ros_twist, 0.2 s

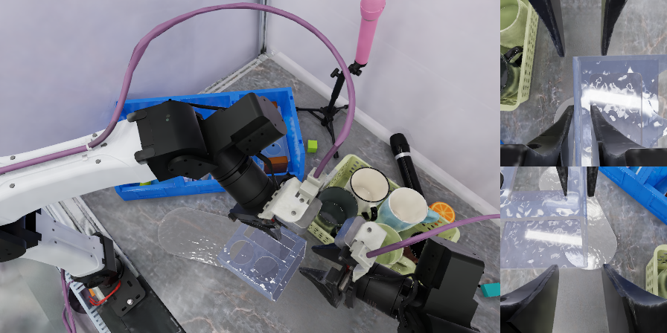R 293 6 230, -19 92 -34, 98 18 -5, 38. L 283 68 261, 14 -78 -61, -98 -18 1, 11. Camera 145 -3 767, 32 33 -89, 73 -69 0

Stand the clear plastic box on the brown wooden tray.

right_twist: {linear: {x: -0.008, y: 0.045, z: -0.004}, angular: {x: 0.00, y: 0.00, z: 0.00}}
right_gripper: {position: 0.036}
left_twist: {linear: {x: 0.000, y: 0.000, z: 0.000}, angular: {x: 0.00, y: 0.00, z: 0.00}}
left_gripper: {position: 0.000}
